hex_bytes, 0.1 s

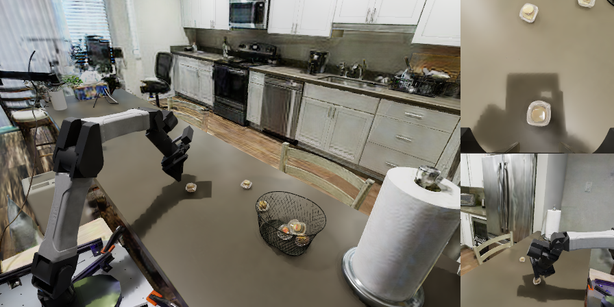R -176 504 742, 58 81 3, 5 -1 -100, 48. Camera 578, 2 48 88, 100 -3 0

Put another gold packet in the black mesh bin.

7FC7F78807DC800830435
